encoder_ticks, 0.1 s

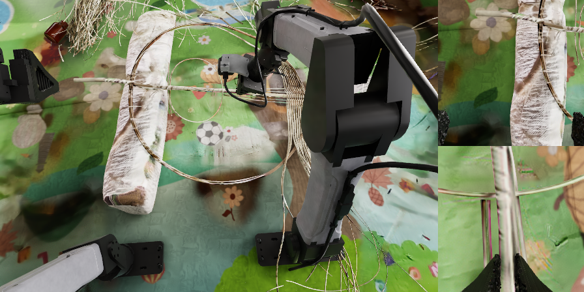R joints 4 123 93 -54 -22 -78, 428 -115 50, 9 38 -92, 99 -13 4, 13. L joints 13 78 99 -84 7 11, 278 259 311, 46 0 -89, 0 -100 0, 94. Camera 53 -42 579, 36 0 -93, -7 -100 -3
2094,3445,3110,1438,1798,1163,13,2200,2930,3171,1096,2124,2178,94

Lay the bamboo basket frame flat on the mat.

2104,3388,3160,1329,1836,1175,0,2200,2930,3171,1096,2124,2178,94
